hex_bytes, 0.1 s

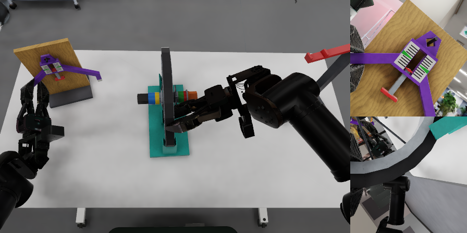R -5 636 281, -91 31 -26, 6 -54 -84, 35. L -424 738 461, -11 -15 98, 60 78 19, 16. Camera 861, 2 90 42, 100 -3 0

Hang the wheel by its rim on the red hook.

7FB80E7FE7F08027FBFFF800800800800800800FFF
